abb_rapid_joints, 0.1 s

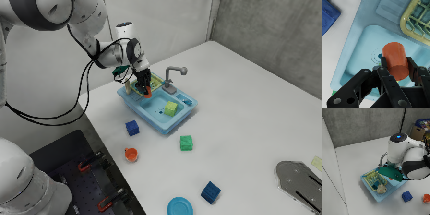R joints 28 33 -2 -114 -21 147 102, 567 243 168, 13 -18 -97, 83 56 1, 35. Camera 191 -363 828, 41 53 -75, 79 -61 0
MoveAbsJ [28.1,33.3,-2.2,-113.9,-21.3,147.2,101.7], vmax, fine, tool0;
g_MoveTo 35.2;

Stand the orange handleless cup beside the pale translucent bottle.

MoveAbsJ [33.2,33.1,-2.7,-112.0,-18.5,141.3,113.0], vmax, fine, tool0;
g_MoveTo 0.4;
